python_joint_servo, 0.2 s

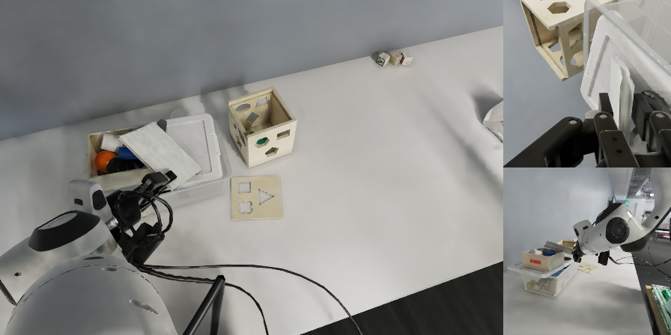R joints 24 0 3 -136 -81 117 63, 559 64 176, 59 -68 -43, 0 54 -84, 23. Camera 149 -5 811, 51 -16 -84, -30 -95 0
arm.servo_j([0.423, -0.002, 0.045, -2.368, -1.418, 2.046, 1.097])
arm.gripper.move(0.023)

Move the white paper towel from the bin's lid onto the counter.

arm.servo_j([0.416, 0.025, 0.040, -2.340, -1.414, 2.067, 1.095])
arm.gripper.move(0.000)
